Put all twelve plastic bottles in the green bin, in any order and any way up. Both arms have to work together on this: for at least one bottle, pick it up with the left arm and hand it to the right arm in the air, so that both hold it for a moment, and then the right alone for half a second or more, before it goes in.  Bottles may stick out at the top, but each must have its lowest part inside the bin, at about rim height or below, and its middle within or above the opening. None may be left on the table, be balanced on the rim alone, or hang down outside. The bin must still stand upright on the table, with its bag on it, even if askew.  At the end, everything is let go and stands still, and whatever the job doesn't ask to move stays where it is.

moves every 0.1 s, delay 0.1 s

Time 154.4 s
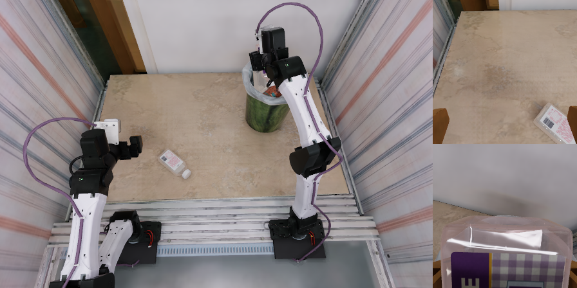C561 R542654422504550586595471512063 L417679351494555583600502506092

R489555515489495494490
R492538512492496496517
R492529511495497497517
R493526510495498498515
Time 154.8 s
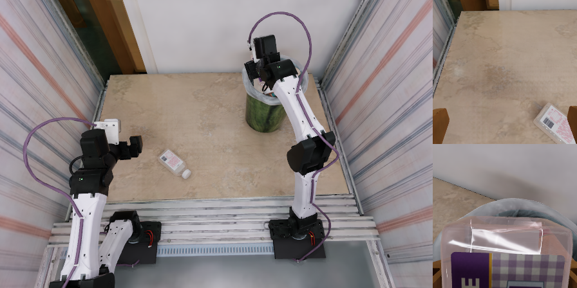C561 R541664424504557582593467518071 L417679351494555583600502506092

R494525510496498498500
R494526509495498498500
R495527509495499497500
R500514507498501500500
